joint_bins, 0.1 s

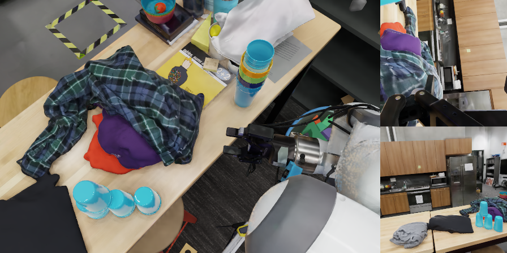R joints -84 24 -5 -127 65 76 -58, 367 248 232, -49 87 -5, 10 11 99, 88. Camera 123 149 909, 30 26 -92, 65 -76 0

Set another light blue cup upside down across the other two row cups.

126 132 128 133 130 125 123 254
